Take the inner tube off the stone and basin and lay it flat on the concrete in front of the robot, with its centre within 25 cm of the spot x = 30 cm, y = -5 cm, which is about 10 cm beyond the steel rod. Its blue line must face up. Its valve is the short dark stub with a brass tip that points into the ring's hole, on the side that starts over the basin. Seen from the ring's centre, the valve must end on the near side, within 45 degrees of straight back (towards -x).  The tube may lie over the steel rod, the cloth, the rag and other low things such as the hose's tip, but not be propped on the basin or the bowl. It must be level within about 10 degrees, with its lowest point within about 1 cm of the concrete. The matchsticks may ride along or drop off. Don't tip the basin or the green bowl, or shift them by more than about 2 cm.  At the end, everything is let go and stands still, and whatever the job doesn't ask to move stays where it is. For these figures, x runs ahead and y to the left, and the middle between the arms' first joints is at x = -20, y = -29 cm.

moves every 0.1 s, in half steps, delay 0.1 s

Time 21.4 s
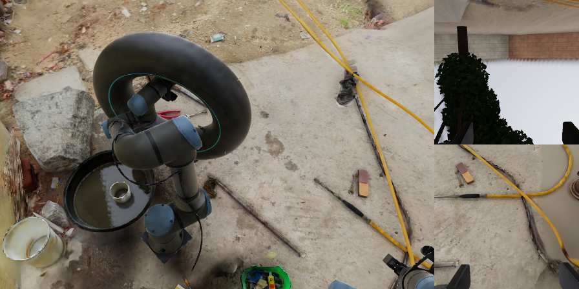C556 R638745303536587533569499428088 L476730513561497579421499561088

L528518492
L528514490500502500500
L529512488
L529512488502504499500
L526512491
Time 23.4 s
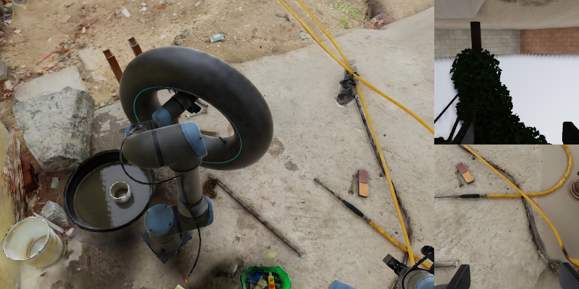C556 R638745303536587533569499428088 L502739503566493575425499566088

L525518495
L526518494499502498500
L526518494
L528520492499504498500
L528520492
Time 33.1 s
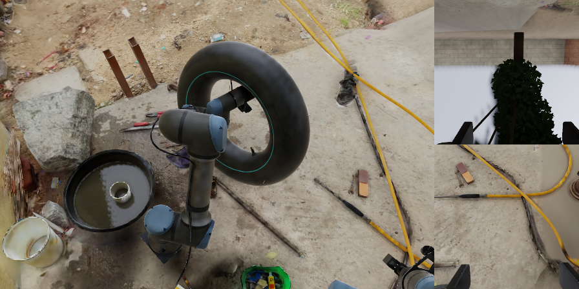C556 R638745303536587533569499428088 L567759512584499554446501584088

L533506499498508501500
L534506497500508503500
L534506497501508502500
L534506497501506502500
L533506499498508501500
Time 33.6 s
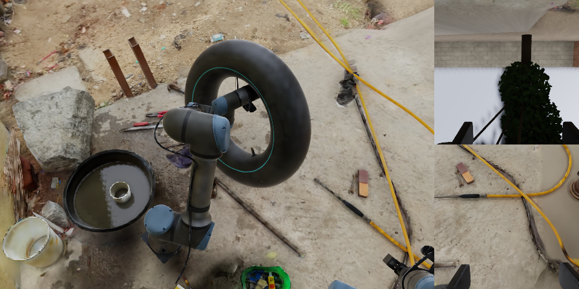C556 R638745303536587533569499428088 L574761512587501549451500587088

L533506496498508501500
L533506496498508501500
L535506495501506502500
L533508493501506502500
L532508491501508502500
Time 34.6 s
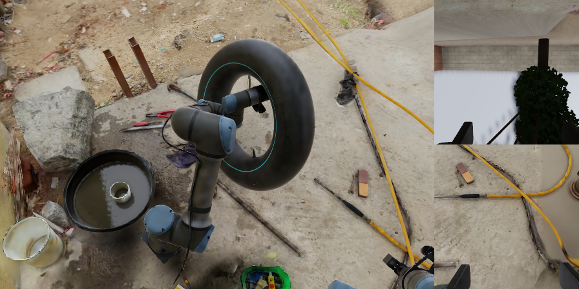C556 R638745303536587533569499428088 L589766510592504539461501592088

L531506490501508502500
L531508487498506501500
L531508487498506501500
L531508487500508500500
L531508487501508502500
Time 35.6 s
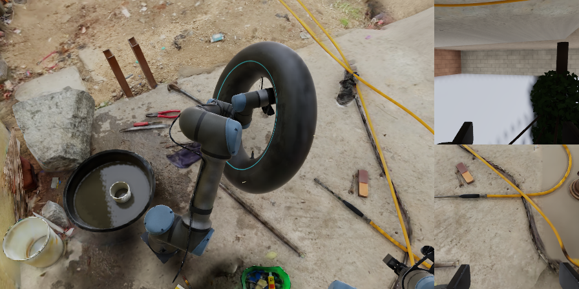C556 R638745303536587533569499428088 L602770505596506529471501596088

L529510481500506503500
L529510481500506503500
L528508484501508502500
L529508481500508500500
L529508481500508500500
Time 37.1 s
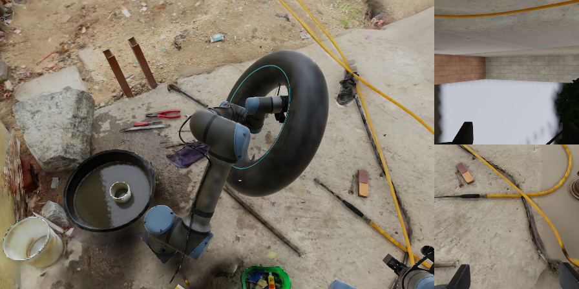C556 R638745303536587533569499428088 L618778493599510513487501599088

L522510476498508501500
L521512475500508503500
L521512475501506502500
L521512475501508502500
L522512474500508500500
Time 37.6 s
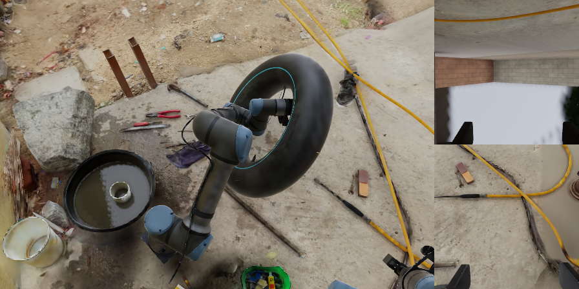C556 R638745303536587533569499428088 L623782487599512507493501600088

L522510476501508502500
L522512476501506502500
L519512476500506503500
L519512473500508503500
L518512472500508503500
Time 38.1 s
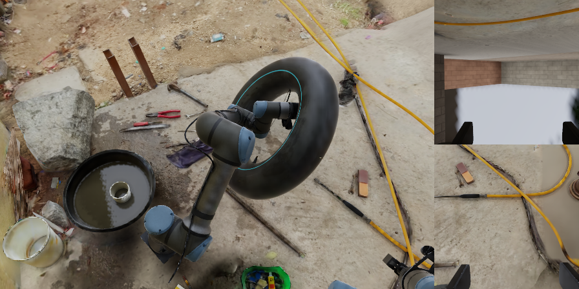C556 R638745303536587533569499428088 L628785482599514502498501600088

L518512472501508502500
L517512473501506502500
L518512472501508502500
L517512473500508503500
L519514473500508503500
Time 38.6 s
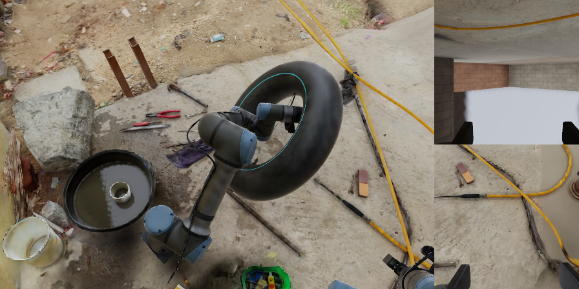C556 R638745303536587533569499428088 L631788476599515496504501600088

L517512473500506503500
L515514472501506502500
L515512472501506502500
L515514472501508502500
L515516472500508503500
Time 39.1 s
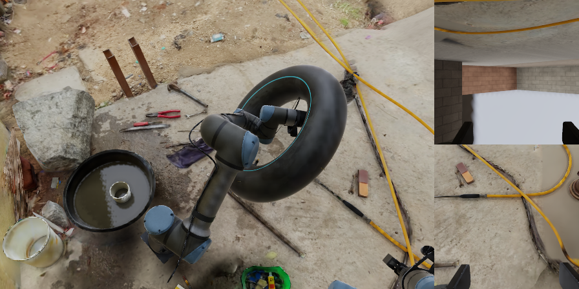C556 R638745303536587533569499428088 L634791471598517492508501600088

L514514473500508503500
L514514473500506503500
L514514470500506503500
L514516470503506503500
L512516471503506503500
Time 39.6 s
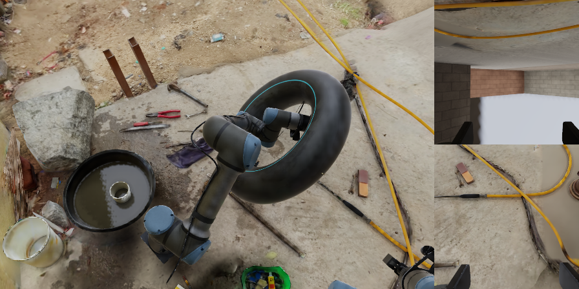C556 R638745303536587533569499428088 L638795464597520487513501599088

L512516471503508503500
L511516470500508503500
L511516470500508503500
L512516471500506503500
L512516471500506503500
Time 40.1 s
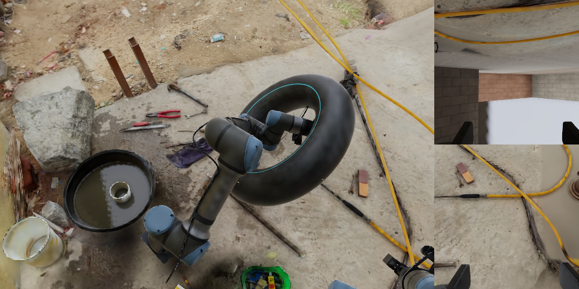C556 R638745303536587533569499428088 L640799458596522482519501598087

L512516471500506503500
L510516471503506503500
L508518469503506503500
L507518471503506503500
L508514472500506503500
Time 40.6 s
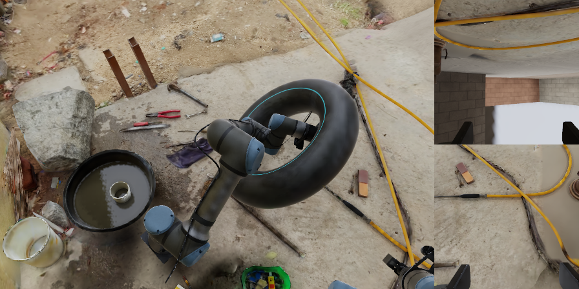C556 R638745303536587533569499428088 L642803453594525478522501597087

L508514472501506504500
L508514469501506504500
L508516469503506503500
L508508472501506502500
L507510471503508503500
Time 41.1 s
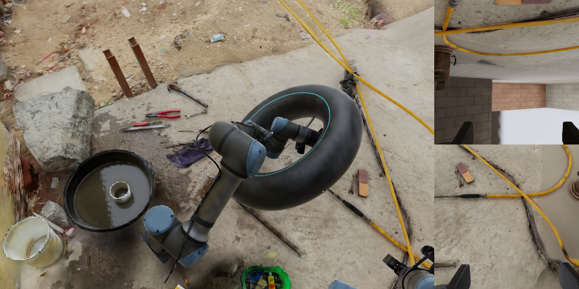C556 R638745303536587533569499428088 L643807447593528474527501596087

L506514469501508504500
L504514471503506503500
L505508472501506502500
L504508471503506503500
L506510469503506503500
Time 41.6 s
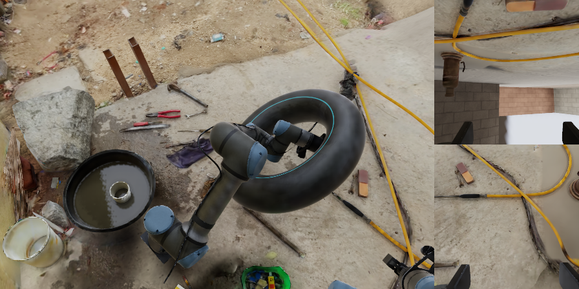C556 R638745303536587533569499428088 L644812441590531470531501595087

L506510469503506503500
L505508472503506503500
L505512472503506503500
L502510472503506503500
L504510473503506503500
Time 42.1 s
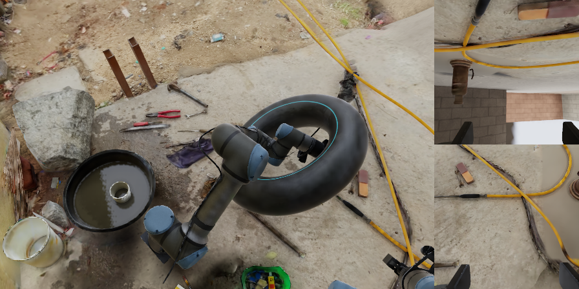C556 R638745303536587533569499428088 L645817434588534466535501594087

L502514472503506503500
L504510473503506503500
L502510472503506503500
L502512472504506505500
L502510472504506502500
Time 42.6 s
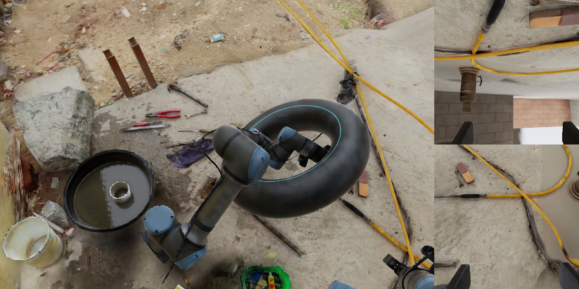C556 R638745303536587533569499428088 L646822428585538463540502592087

L502510472504506502500
L501510473503506503500
L501516473502506506500
L502514475504504505500
L502512475504504502500
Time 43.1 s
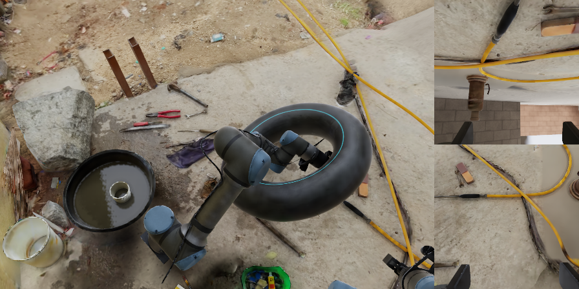C556 R638745303536587533569499428088 L646826423582542460543502590087

L501512473504506502500
L501514473503506503500
L501516473503506503500
L499514474503504503500
L499518474503506503500
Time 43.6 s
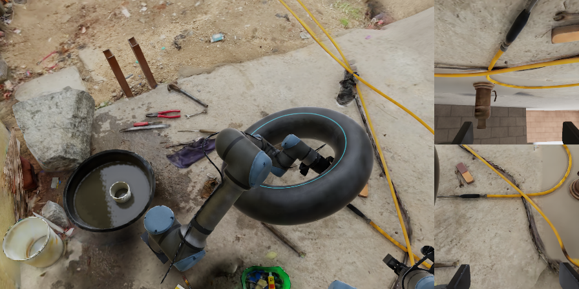C556 R638745303536587533569499428088 L646831417579545458547501588087

L498520473502506506500
L499518474504506505500
L497520474504504505500
L498516476504504502500
L498518476503506503500
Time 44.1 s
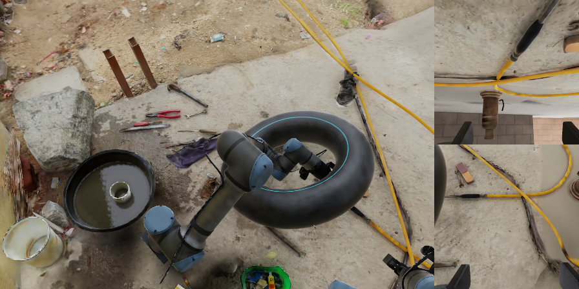C556 R638745303536587533569499428088 L645836412576549456550501587087

L499518474503506503500
L498522476502506506500
L498522476504504505500
L496524477504506505500
L496522477503504503500
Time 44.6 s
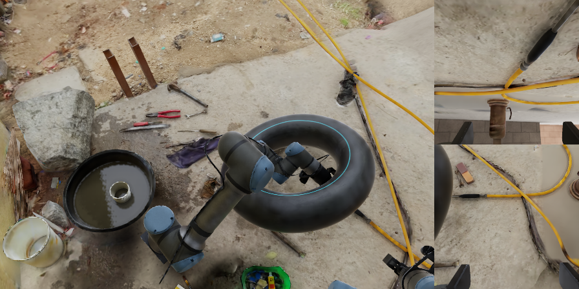C556 R638745303536587533569499428088 L644842407572553455553501585087

L495524475503506503500
L495524475504504505500
L495524475504506505500
L495524478502504506500
L496524480504504505500
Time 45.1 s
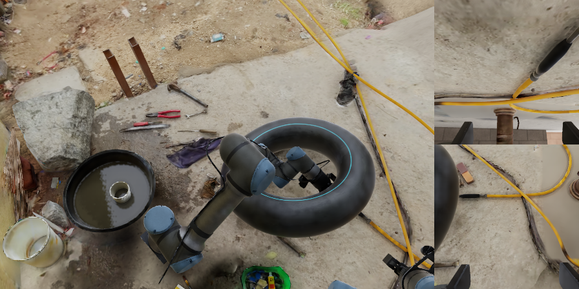C556 R638745303536587533569499428088 L643847402568556453556501583087

L496528483504504505500
L497530481504504505500
L497530484504504505500
L499528483505504506500
L497528484505504506500
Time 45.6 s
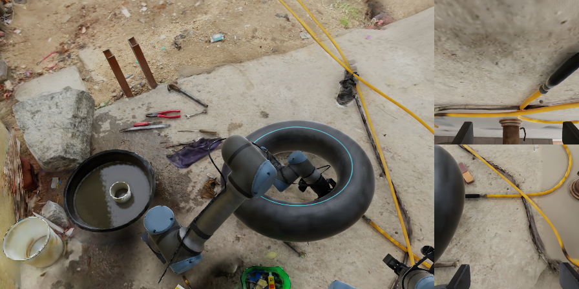C556 R638745303536587533569499428088 L642854399565560453558501581087

L499528483505504506500
L497528484504504505500
L497528487504502505500
L496530493505502506500
L496532495506502508500
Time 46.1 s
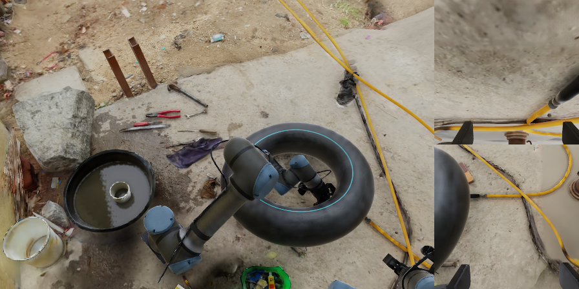C556 R638745303536587533569499428088 L641861396561565454560500580087

L495532494505502509500
L496530493506502508500
L496530493506502508500
L498532494506502508500
L497528497505502506500
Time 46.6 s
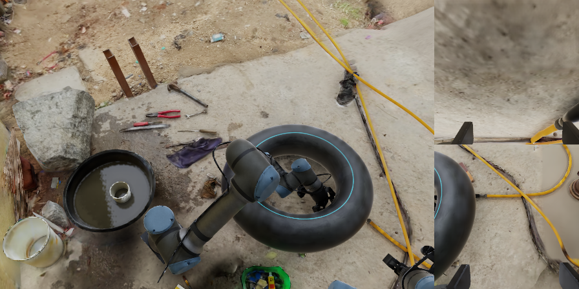C556 R638745303536587533569499428088 L639869395555571457561501579087

L491520502506500508500
L485512510508500509500
L482508513508500509500
L485500513508502509500
L486500512506500508500
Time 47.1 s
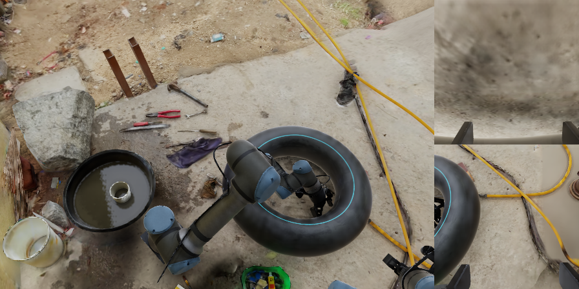C556 R638745303536587533569499428088 L636873396550577460561501579087

L487498513506500508500
L490498513507500505500
L491496511507500505500
L481480518
L472464526
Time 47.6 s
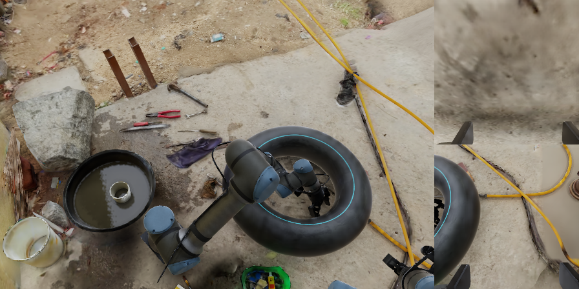C556 R638745303536587533569499428088 L632874399546581464561501579087

L478468521
L492482509
L501494502
L501494502
L503492500
L503494500
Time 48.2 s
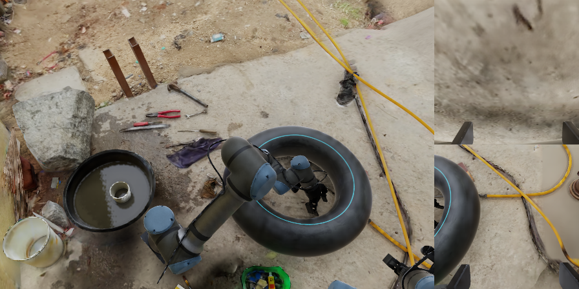C556 R638745303536587533569499428088 L630870401546581464561501579087

L501496502
hold
L483474514501502502500
L466450528504502505500
L448426541505502506500
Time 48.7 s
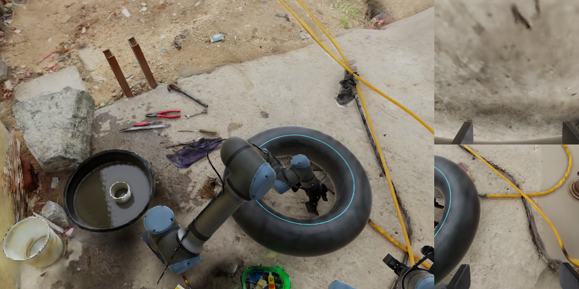C556 R638745303536587533569499428088 L627866403545582464562500579087

L445424543506500508500
L441412547506500508500
L441406547508500509500
L444398545508500509500
L447396542508500509500
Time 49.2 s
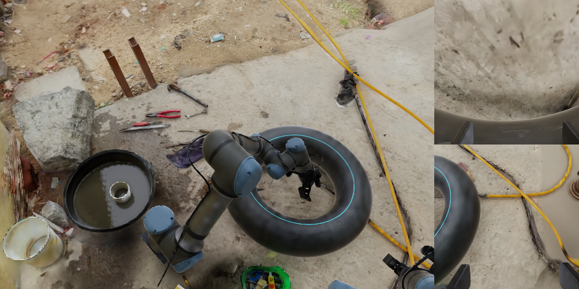C556 R638745303536587533569499428088 L616848413540586468562500579087

L451390538506500508500
L454386539505500506500
L459384535505500506500
L459384535505500506500
L460384533505500506500
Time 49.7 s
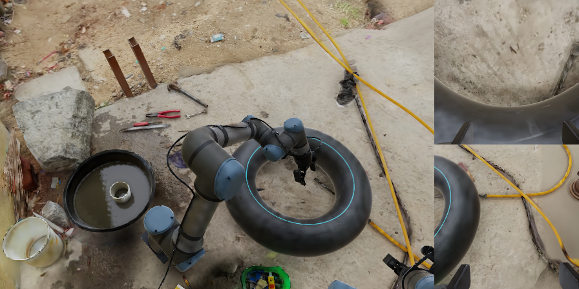C556 R638745303536587533569499428088 L604820421534590472562501578087

L459384535505500506500
L459384535506500508500
L457384536506500508500
L459386535506500508500
L459384535506500508500
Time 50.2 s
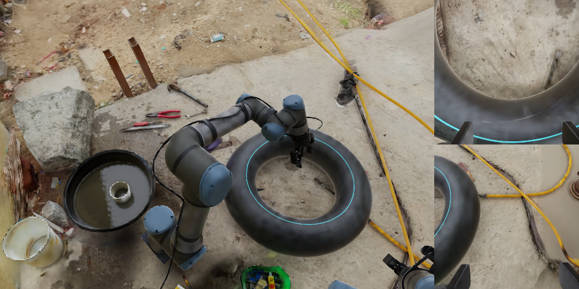C556 R638745303536587533569499428088 L595794429529593476562501578087

L457386533506500508500
L457386533506500508500
L462394532505500506500
L465398530505500506500
L468410527505500506500
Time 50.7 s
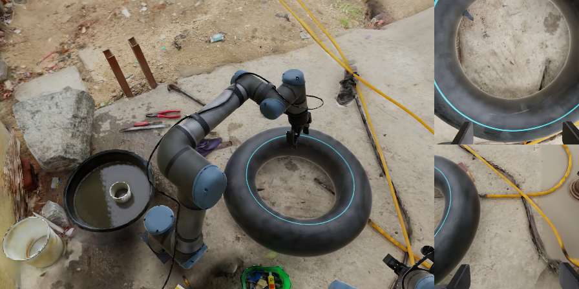C556 R638745303536587533569499428088 L586769436524595480562501578087

L471416524505500506500
L482450515
L492480509
L498504501
hold
